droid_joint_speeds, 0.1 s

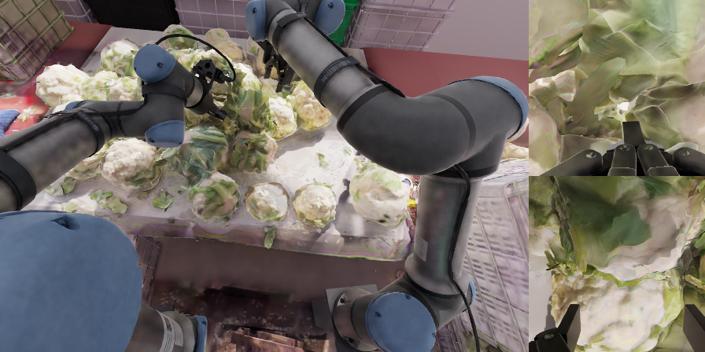R joints -69 -128 -53 -90 102 -95, 726 -113 239, -9 19 -98, 90 43 0, 75. L joints -92 -102 -108 -36 72 34, 614 72 207, 38 -33 -86, -65 -76 0, 0. Camera 70 2 757, 49 -9 -87, -9 -99 5

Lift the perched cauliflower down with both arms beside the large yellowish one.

[0.01, -0.02, -0.22, 0.23, 0.00, 0.01, 0.15, -0.03, -0.19, -0.06, 0.26, 0.01, -0.03, 0.99]
